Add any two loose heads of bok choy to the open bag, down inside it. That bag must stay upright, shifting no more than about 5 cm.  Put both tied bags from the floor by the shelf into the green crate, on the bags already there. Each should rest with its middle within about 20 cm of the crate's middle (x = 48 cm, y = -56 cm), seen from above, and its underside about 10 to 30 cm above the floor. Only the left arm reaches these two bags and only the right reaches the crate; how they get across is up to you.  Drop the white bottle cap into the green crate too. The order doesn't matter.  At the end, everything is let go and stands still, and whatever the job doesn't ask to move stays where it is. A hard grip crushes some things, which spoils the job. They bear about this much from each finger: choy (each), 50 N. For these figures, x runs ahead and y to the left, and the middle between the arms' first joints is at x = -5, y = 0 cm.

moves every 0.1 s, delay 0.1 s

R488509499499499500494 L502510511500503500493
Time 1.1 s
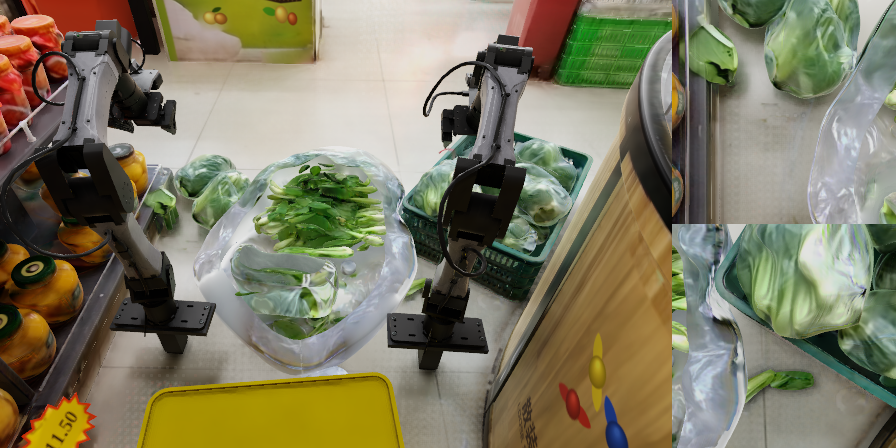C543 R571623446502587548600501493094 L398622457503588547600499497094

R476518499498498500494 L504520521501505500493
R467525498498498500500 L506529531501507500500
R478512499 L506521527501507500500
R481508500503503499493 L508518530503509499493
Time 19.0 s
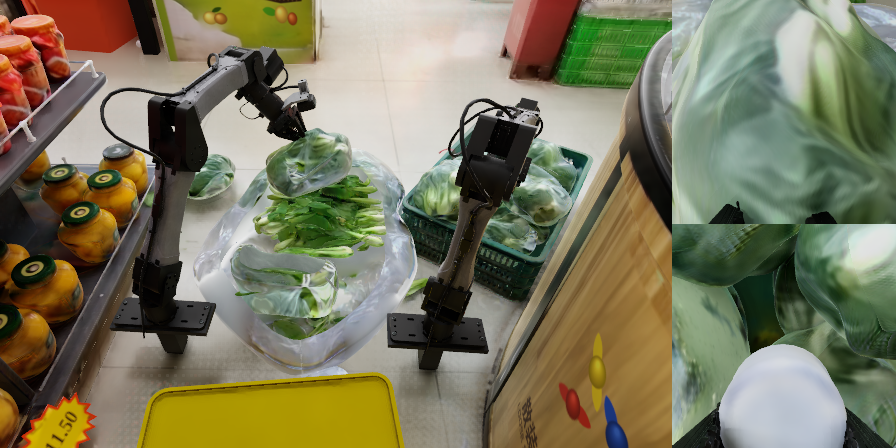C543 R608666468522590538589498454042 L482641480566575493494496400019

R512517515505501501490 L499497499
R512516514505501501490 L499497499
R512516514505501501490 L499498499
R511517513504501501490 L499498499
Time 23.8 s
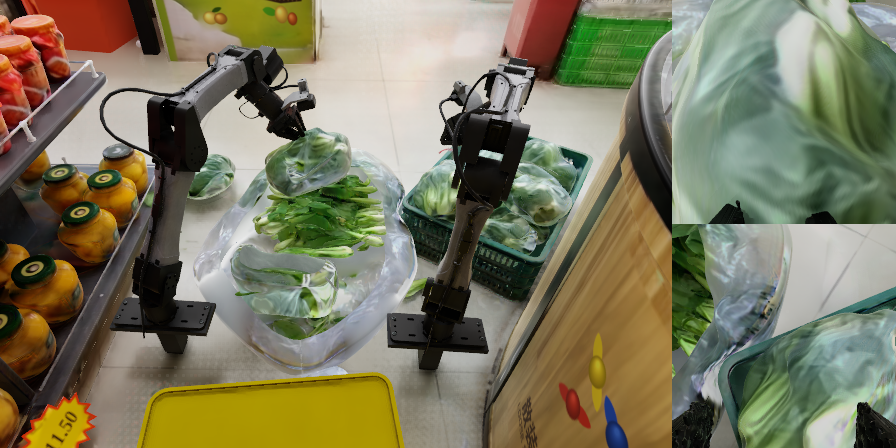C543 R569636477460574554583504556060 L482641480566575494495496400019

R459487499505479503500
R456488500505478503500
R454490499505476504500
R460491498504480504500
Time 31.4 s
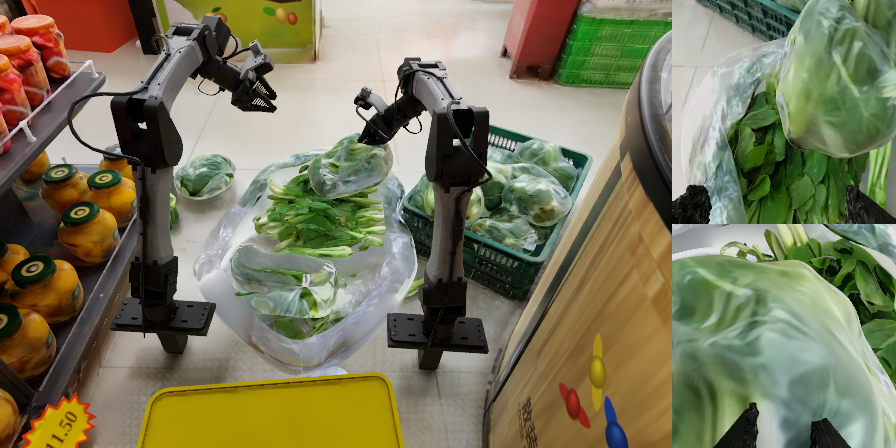C543 R517643480435573520541511590020 L461621488578561514510510401053

R515433508518506514490 L452560497482490522500
R508434508519504514490 L459558497483491521500
R510435508519505514490 L457560499483490521500
R517434508519508514490 L448563503482487522500
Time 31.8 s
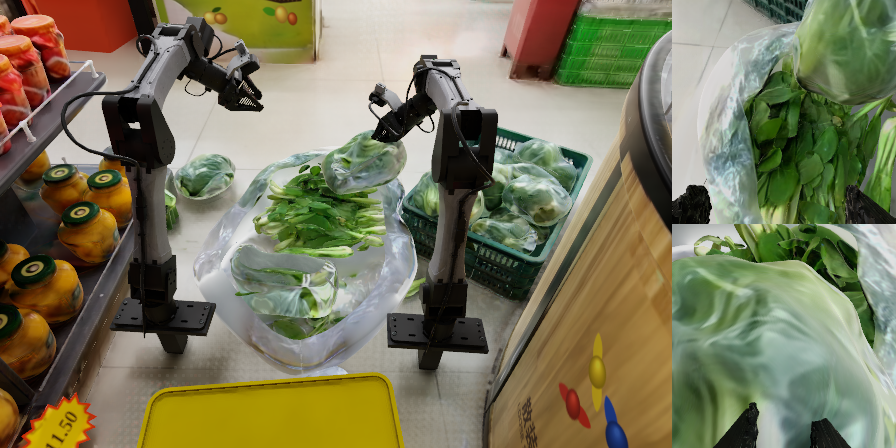C543 R525641481438574526549511586020 L454621490577562518516509402053

R513434507520506514490 L452562502482488522500
R520433510521508512490 L446562505481486522500
R509435510522504512490 L459562499481490521500
R503437509521502512490 L464562496480491520500
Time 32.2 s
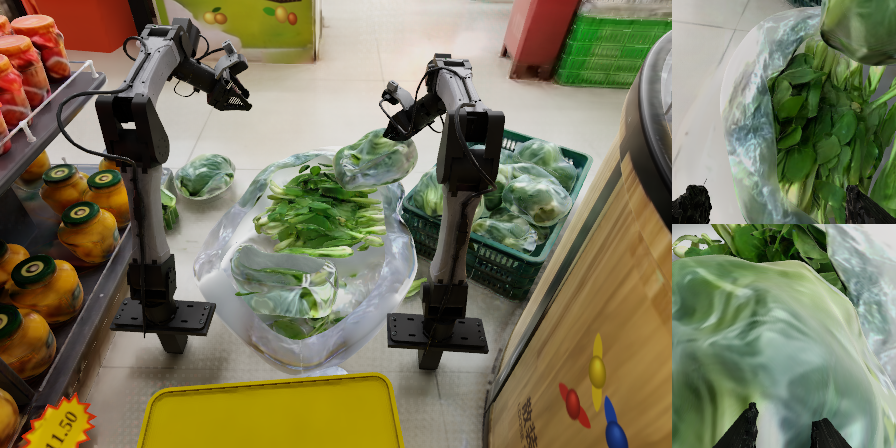C543 R532640481441574532558511581020 L445622494574563525524509403053

R511438511521505511490 L457565499479488520500
R507438510521503511490 L459565498479489520500
R504438509522502511490 L463563496479490519500
R511436511522504510490 L459565498479489519500
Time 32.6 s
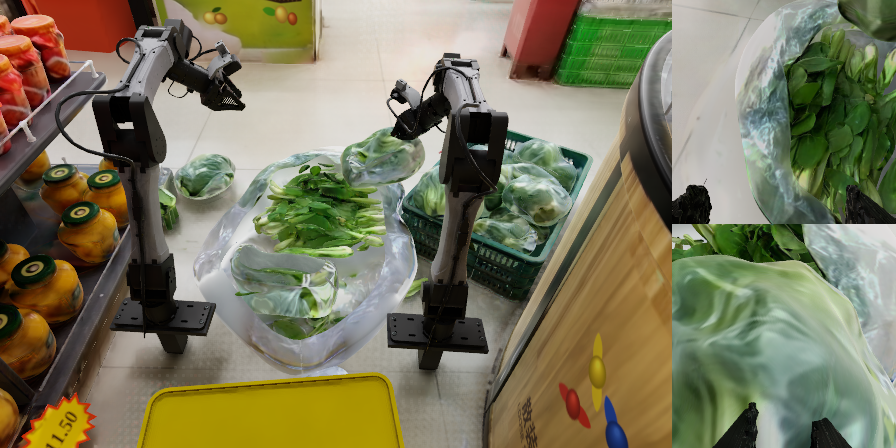C543 R537640482444574536564511576020 L440624496572563528530509405054

R505436510522502510490 L463565496478490519500
R502436510522501510490 L466564494478491519500
R510435511523504509490 L458567498478488519500
R506434511523502510490 L463566496478490518500
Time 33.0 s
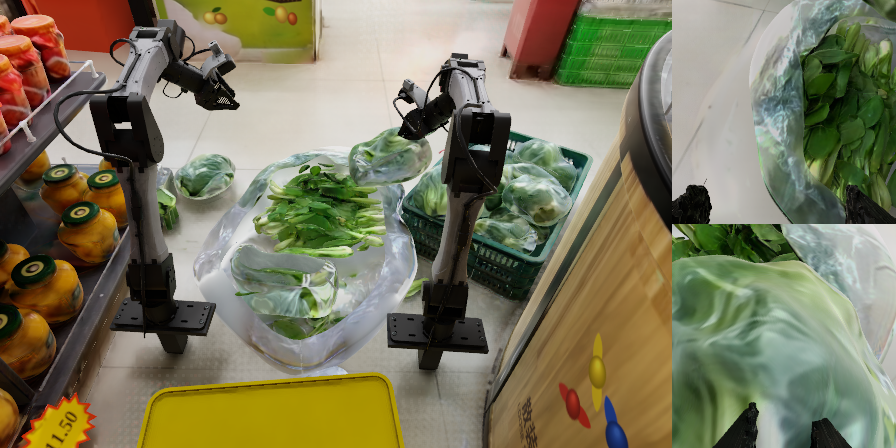C543 R542640483446575539568511572020 L436624498570564532534509406054

R503434510524501510490 L465566495478491518500
R501435510524500509490 L468565493477492518500
R510434512524504508490 L461571498476489518500
R508435512524503508490 L462571498476489518500
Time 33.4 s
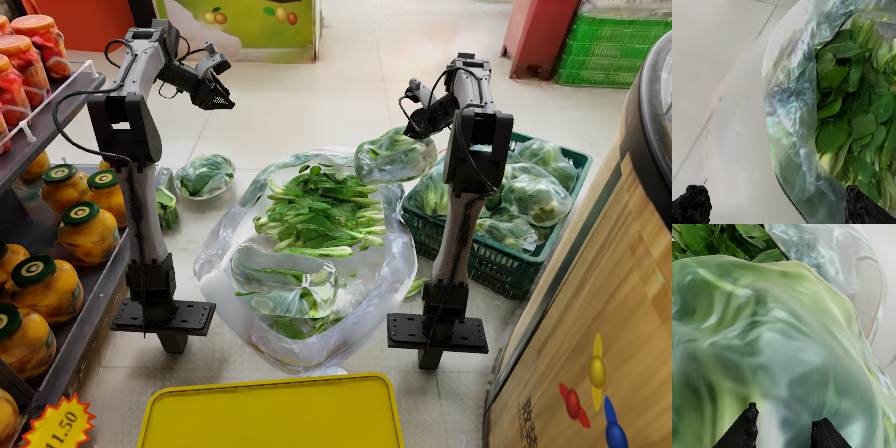C543 R545639483448575541571512569020 L433625500569564535538509408054

R505435512524502508490 L464570497476490518500
R499436511524499508490 L471571494476492517500
R493436510524497508490 L476571492476494517500
R492436510524497508490 L476570491476494517500
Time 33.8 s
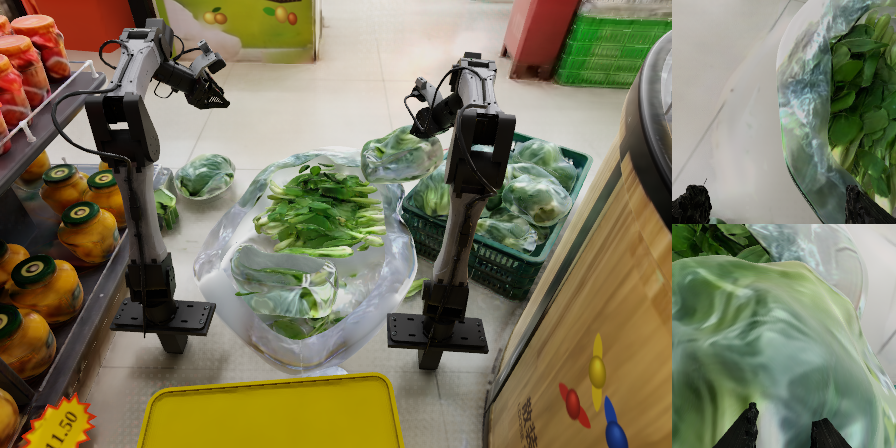C543 R549639484451575544575511565020 L429625501567564538542510410054

R492436510524496508490 L477571490475494517500
R505438512524501507490 L465572497476490516500
R504444512522500507490 L467564497478491515500
R515455515518504506490 L459555501481488513500
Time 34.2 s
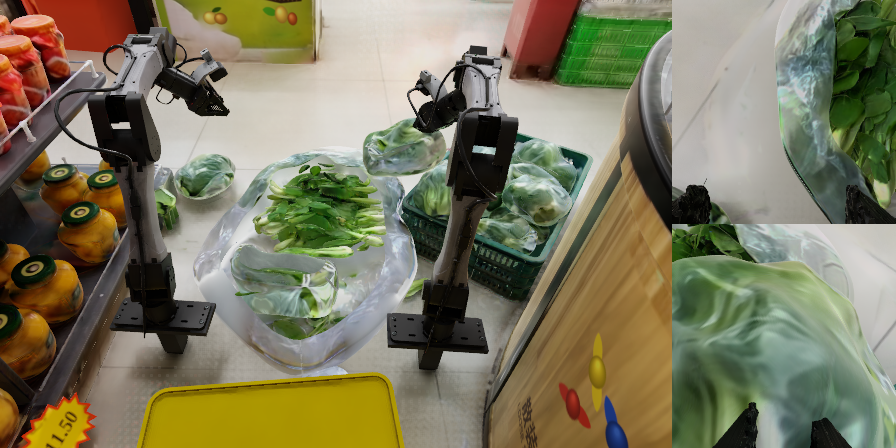C543 R551632484452572551577507563020 L426633503563569535544504410054

R511467515514502506490 L464540499485489512500
R518474517512505505490 L460539503486487511500
R525475518512507504490 L457542508486484511500
R531474520512509503490 L452546514486482511500
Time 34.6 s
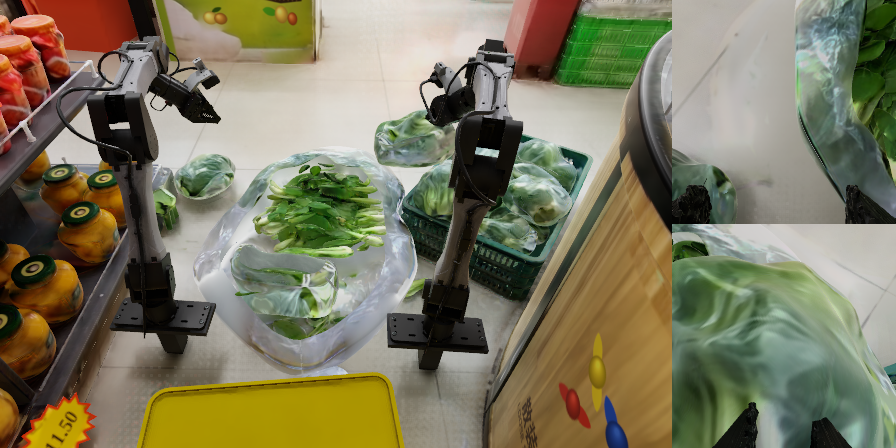C543 R558629484456569558583506556020 L418639505559572536551500414054

R526475520512507502490 L458543511487484511500
R527476522512508501490 L457541512488484511505
R529478524512509501490 L456539513489483511505
R534481524511511500490 L451540516489482511500
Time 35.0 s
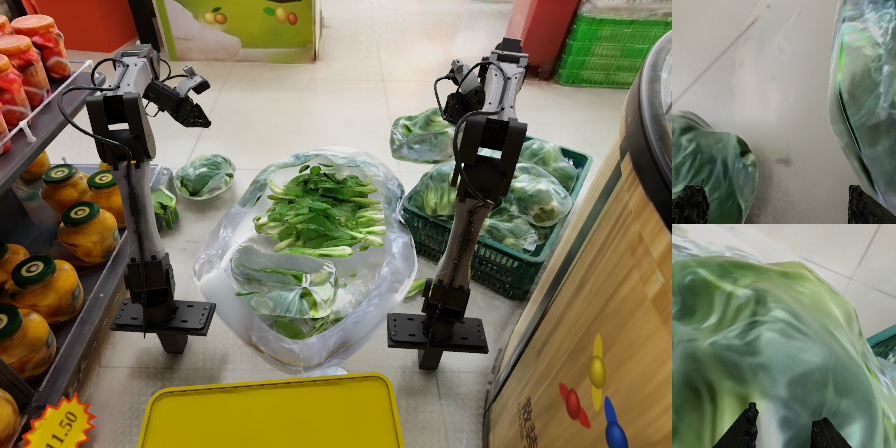C543 R569627485464568564590506544020 L408647511553575540563497422058

R530482524511509500490 L456537512489484511500
R533483526511510499490 L456538514490482511500
R536484528511511499490 L458538514490481511500
R540485529511513498490 L455541517490479511500
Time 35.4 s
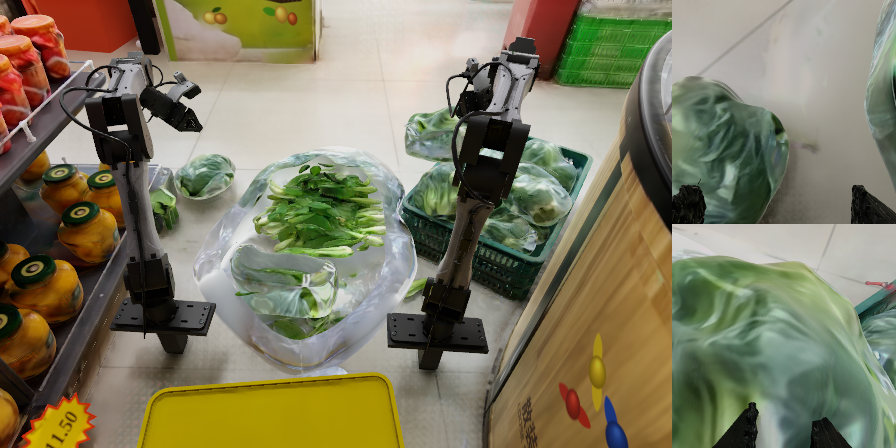C543 R578626485473569568595506531020 L399653517546577545572497431058

R534486530511510498490 L461539512489482510500
R537488530511510497490 L464546511490484510500
R539488531511511497490 L469548511491485510500
R544488531511513497490 L470555513491485510500
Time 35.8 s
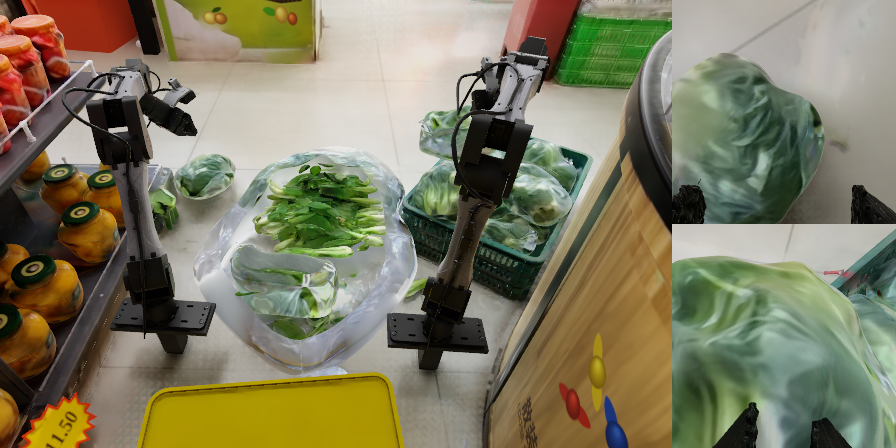C543 R586626486482569570598506519020 L393659522541578548579496439058

R538486531511510496490 L473555507489486509500
R541485531511511495490 L477563505488486508496
R542484531512512495490 L481565503488486508500
R546484531512514495490 L483568505489485509500
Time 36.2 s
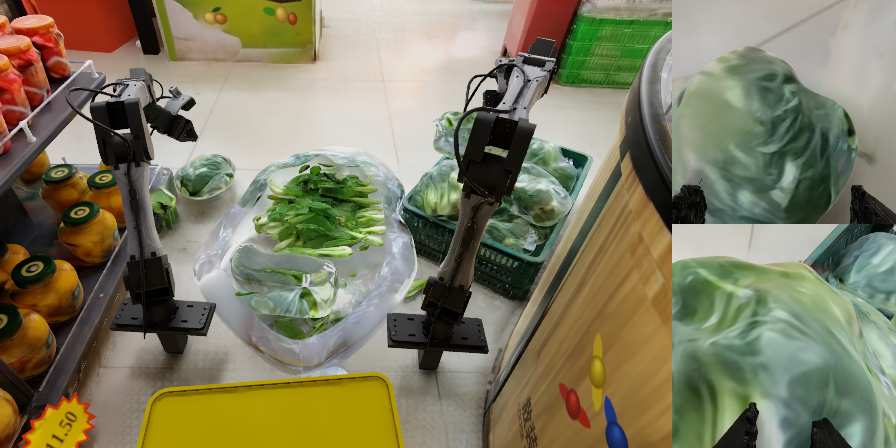C543 R595628488491570571600506506020 L391668526537578550584496445056

R542484530512511495490 L484560504489487509500
R547484531512513494490 L484547500490490509500
R553484531512515493490 L487534497491492509500
R553483531511516493490 L488526493491493509500
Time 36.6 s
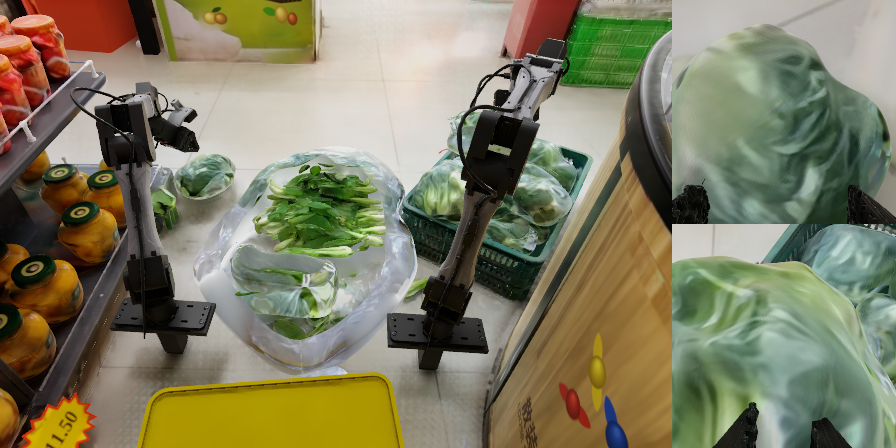C543 R606629489502571570599507490020 L389678530533579552587495452055

R558484532511518492490 L489527491490494509500
R561485532511519491490 L489527490489495509500
R557486529511518491490 L490527489489495509500
R557492531511517491490 L490526489490495508500
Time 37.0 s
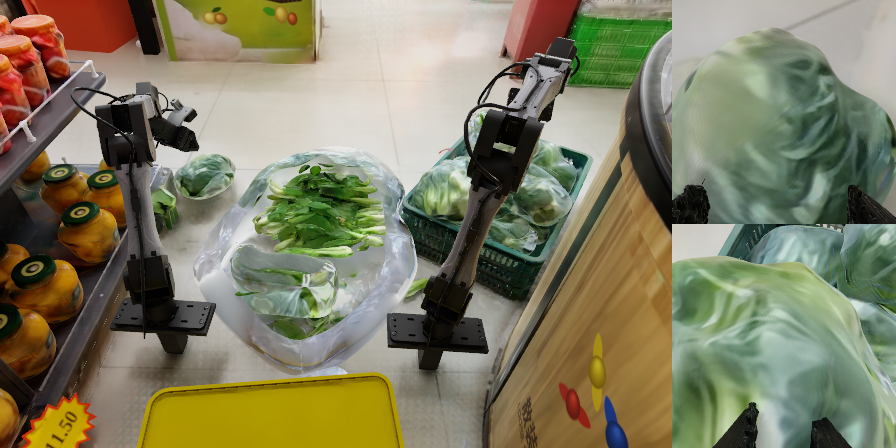C543 R617630492513572568597505475020 L388679530532579552588496453055

R557496533511516491490 L490522489491496507500
R552495534511513491490 L491515491493496506500
R550500537512511490490 L492510493495497505500
R548503538512509489490 L494505496497498503500
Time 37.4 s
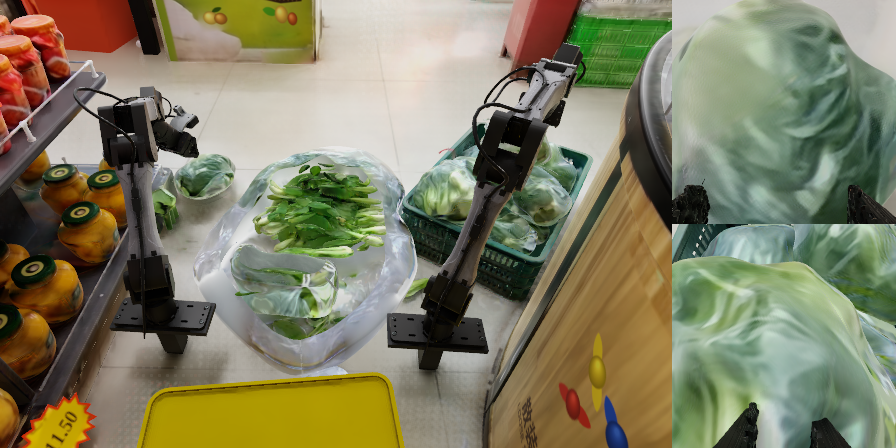C543 R628637496523574563592505461020 L387684528526584547590497456055

R544502538513507489490 L497502498
R543503538513506489490
R540505535512506489490
R538506532510506490490
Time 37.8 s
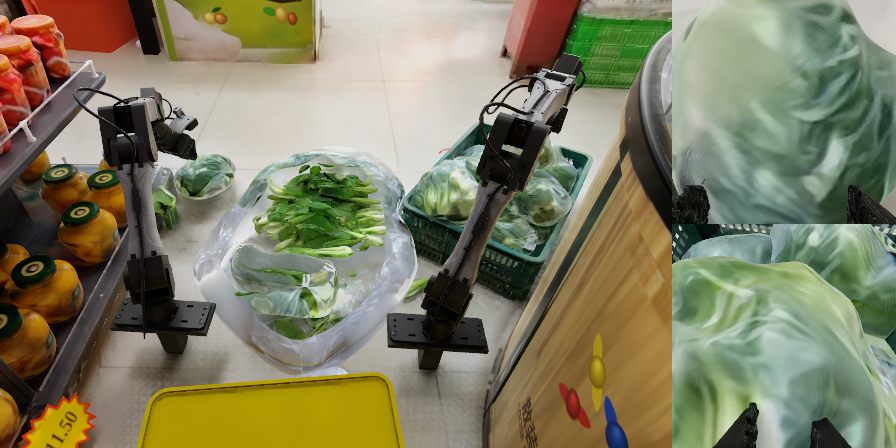C543 R634643502527572564590504457020 L386685527524586546590498457055

R535507528509506491490
R531505524508505492490
R526507520507504492490
R524509517506504493490
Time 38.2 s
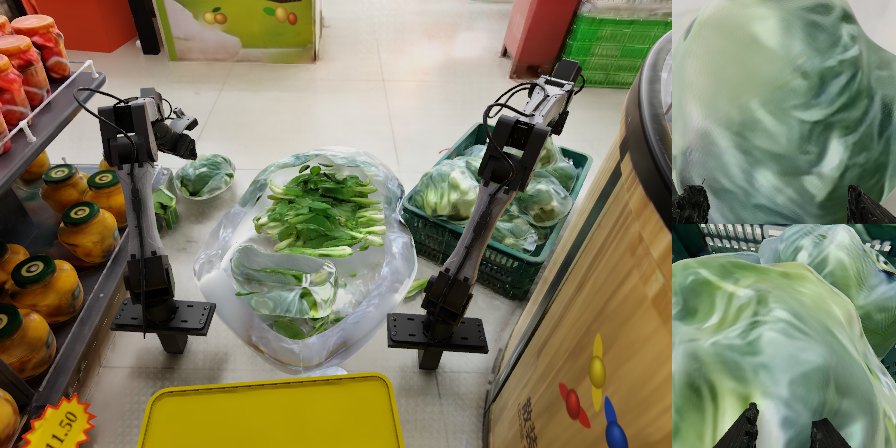C543 R638645505530569566590504456020 L386685527524586546590498457055

R522511516506504493490
R522514516506504493490
R522516515505503493490
R519517512504503494490
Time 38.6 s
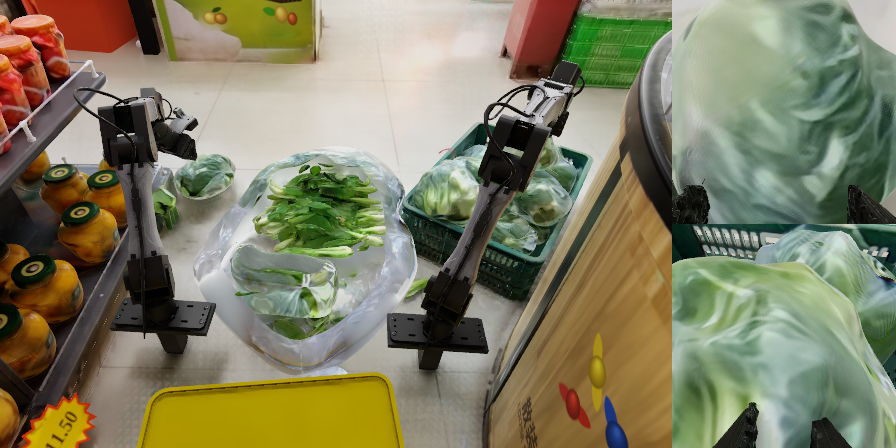C543 R639646507531567567589504455020 L386685527524586546590498457055

R518519510503503494490
R517518509502502494490
R515517507501502495490
R513517505499502495490
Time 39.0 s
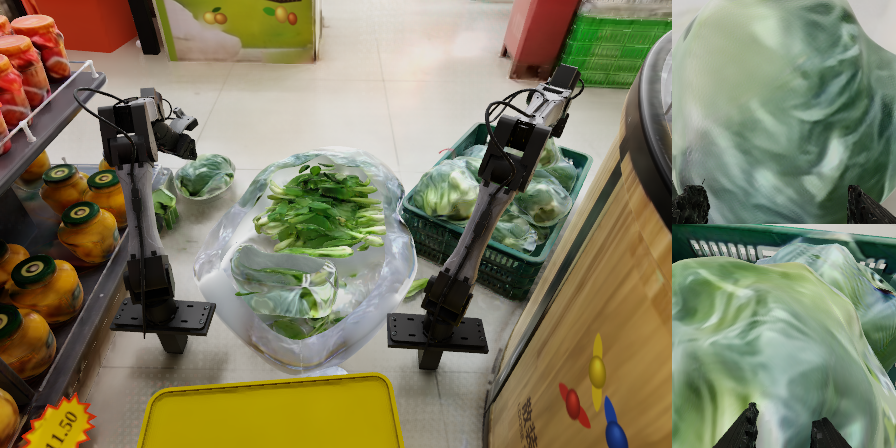C543 R640647508533565569589504454020 L386685527524586546590498457055

R513516505499502495490
R513516505499502495490
R513516505499502495490
R512516505499502496490
R511515504499501497490
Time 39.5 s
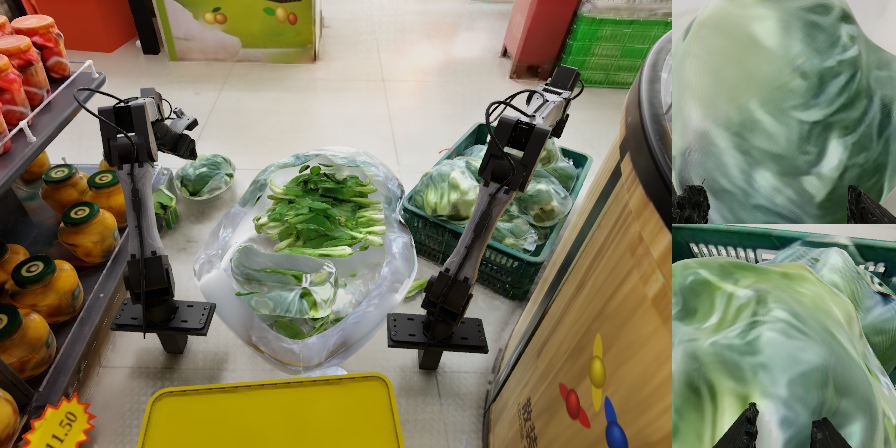C543 R641647509533564570589504454020 L386685527524586546590498457055

R509515502498501497490
R508515502498501498490
R506514500497501499490
R504514499496500500490
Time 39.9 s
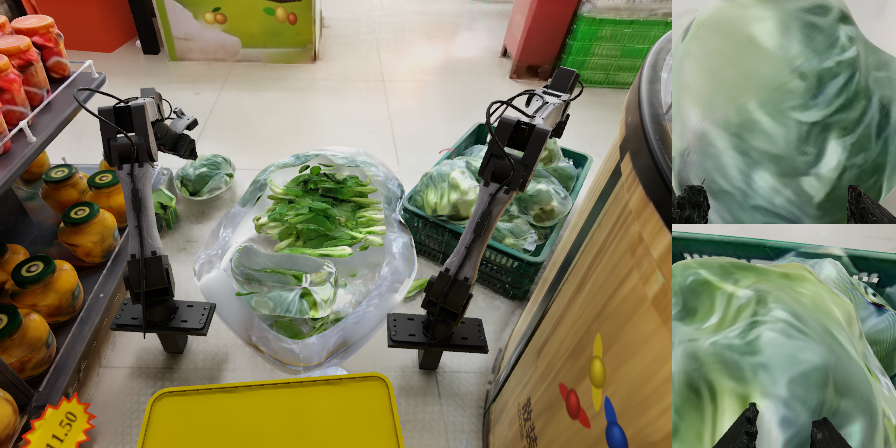C543 R643648510536561571588503453020 L386685527524585546590497457055

R502513497496500501490
R501512497496500501490
R500511496496500501490
R500511496496500501490
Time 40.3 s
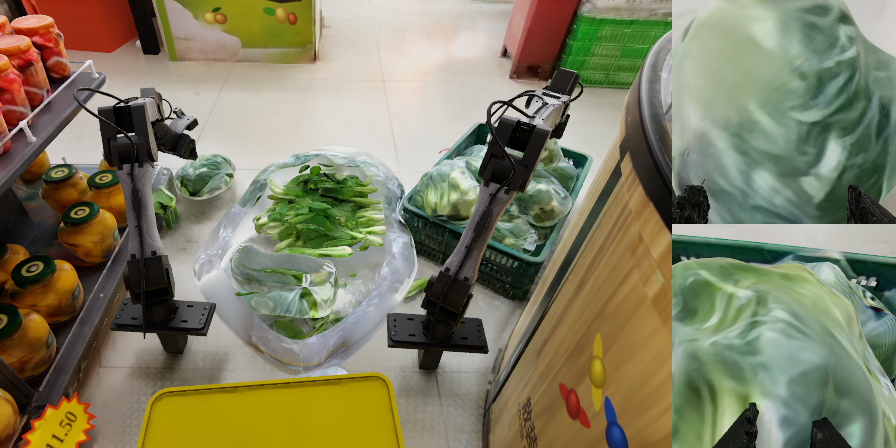C543 R643648511536561571588502453020 L386685527524585546590497457055

R500510496496500501490
R500510496496500501490
R499504498498500500490 L502510507
R499498499500500500490 L505521513500501500500
R499498499 L507529518
R499499499 L509530521501502500500
R498499499 L510523521502502501500
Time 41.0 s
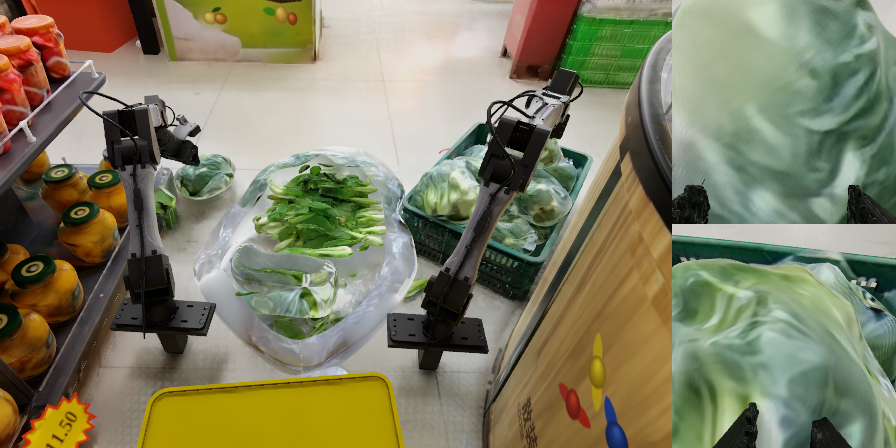C543 R643648511536560571588502453020 L386694529525587543590496456055

R499499499 L510516522504502501500
R499499499 L508512520504501501500
R499499499 L507512519504500501500
R498499499500500500531 L505507514503500501493
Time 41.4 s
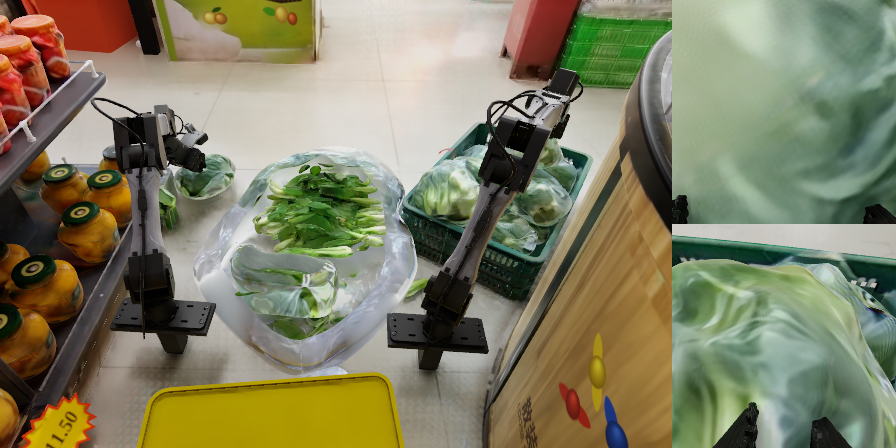C543 R643648511536560571588502453020 L389701535526586544589496454055

R499499498500500500531 L505507508501500501493
R496500498500500502521 L505507502500500500491
R492502499500499504500 L505506500499500500494
R491502500500499505500 L505507500
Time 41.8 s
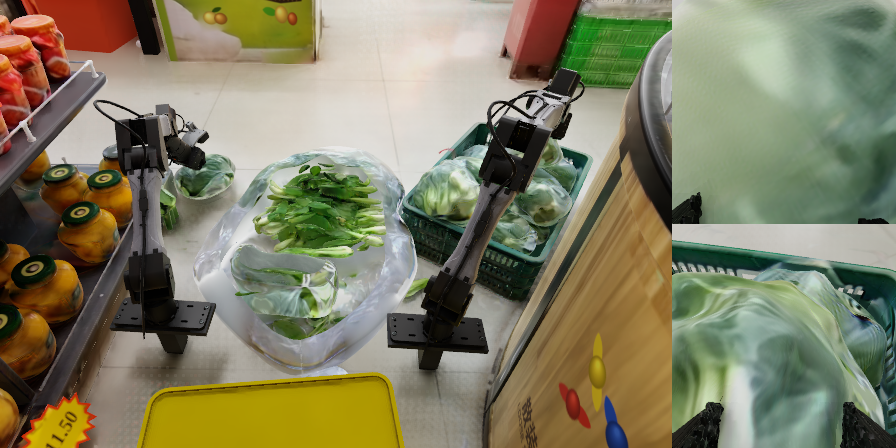C543 R645648510539559570588498452050 L389702537526585546589498454044

R491502500500499505500 L504507500
R492502500500499504500 L503506499
R492502499500500504500 L503506499
R492502499500499504509 L502506499499500501493
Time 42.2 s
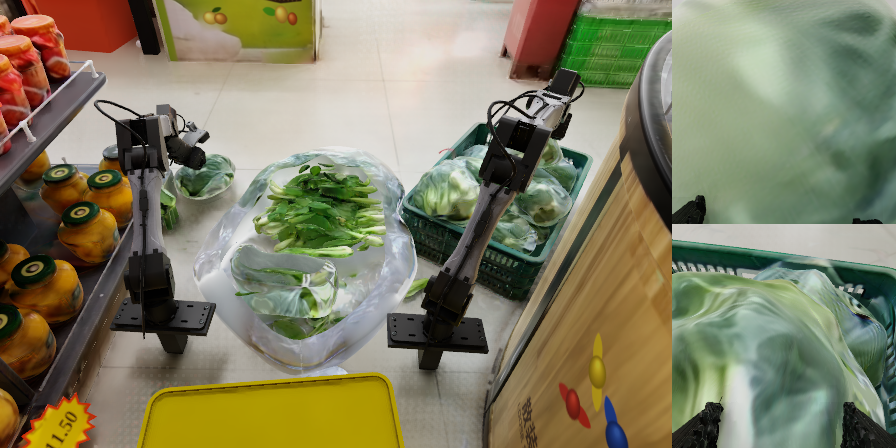C543 R645648510539559570588499452050 L389702537526585546589497454043

R493501499500499503509 L502506499498500501493
R493501499500498502505 L501506498498500501487
R494501499 L500506498498500501487
R495500499 L498506497498499501487
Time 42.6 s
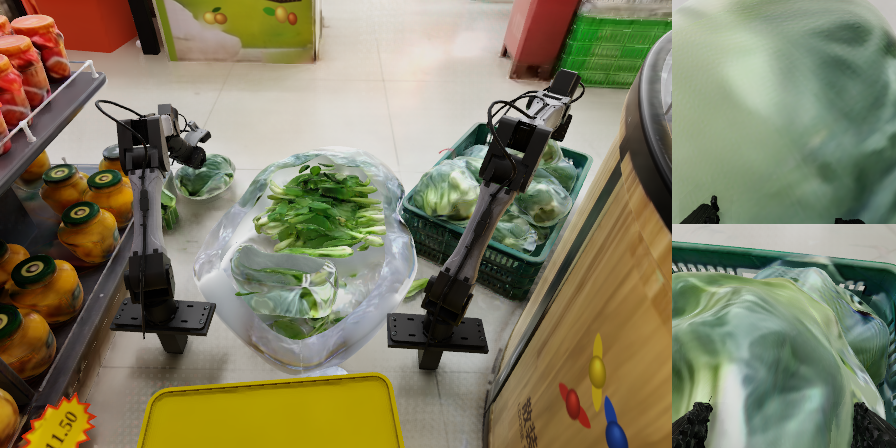C543 R645648510539559571587501451058 L391702538526584547589498454029

R496500499 L497506496498499501487
R496500498 L497506496498500501487
R497500498 L498506496498500501487
R498500498 L498506496498500500487
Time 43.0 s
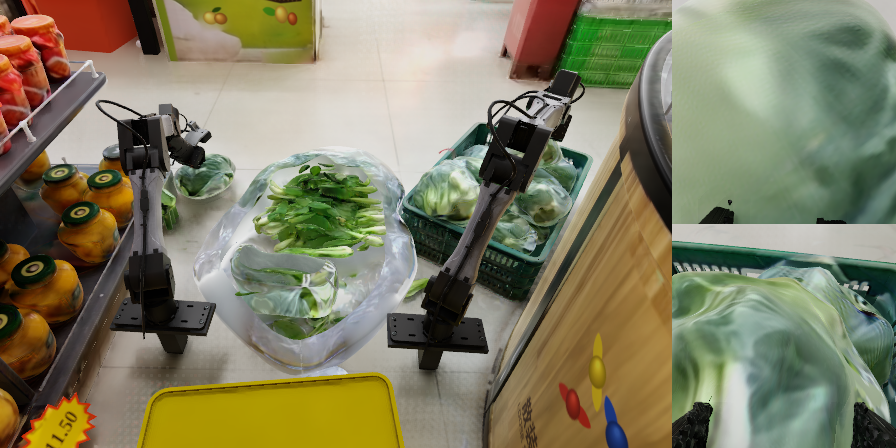C543 R645648510538559571588502452058 L391702538526585547589498455023

L498506496498500500487
L498505496498500500493
L498506496498500500493
R494478489 L498483492498500500493
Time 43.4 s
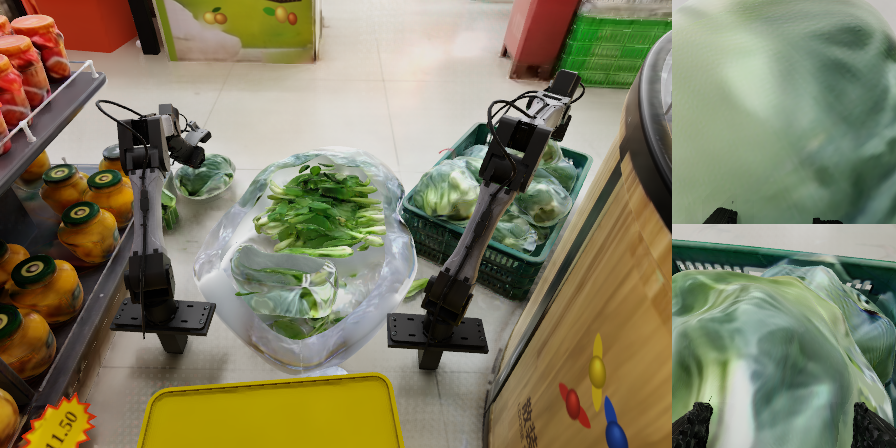C543 R644648510537559571588502452058 L391702538526585547589498455022

R488456479 L499461487
R480452474499497499500 L499447484
R478451478502493497500 L499433482
R478452484506490495500 L500420480
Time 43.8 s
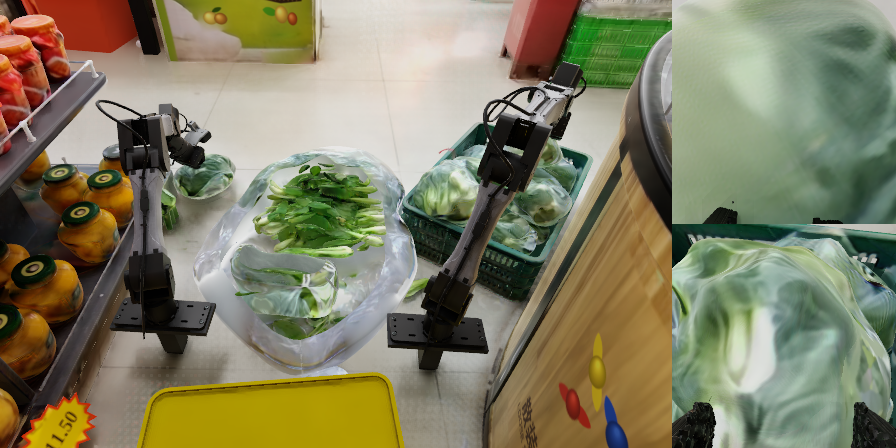C543 R638643503533566568589503454058 L391702537526585545589497455022

R488464493506492495500 L500420485
R497474501506495495500 L501421493506501499490
R506480506507498494500 L500422501510501500490
R509481507507500494500 L500423505512501500490
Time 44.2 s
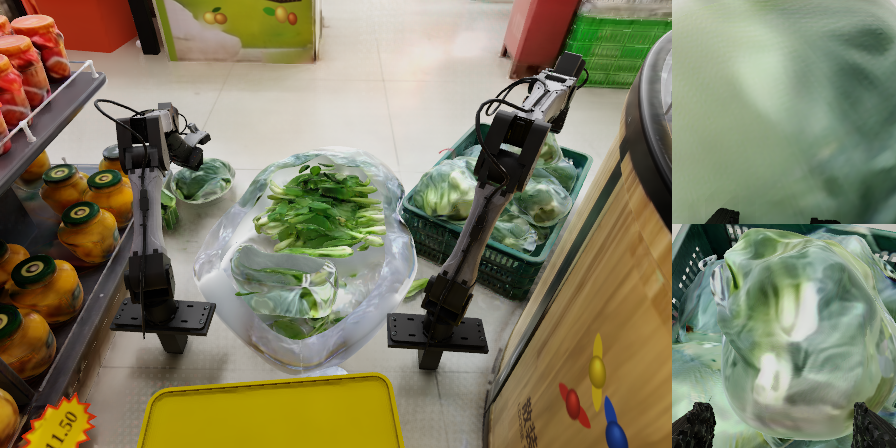C543 R631638499526567570592504462058 L391701531525590536589493455021

R511480508508501494500 L500423507513501499490
R512478508508501493500 L500423507513501499490
R511478508508501493500 L500424509513501500490
R511478508508501493500 L500426514515501500490
